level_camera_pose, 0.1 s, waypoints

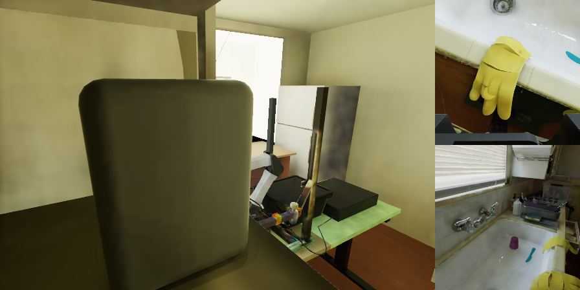R 25 665 1029, -26 91 -32, -79 -2 61, 47. Camera 958, 0 26 97, 100 0 0
R506666507474591468421498561047

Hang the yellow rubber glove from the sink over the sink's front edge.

done
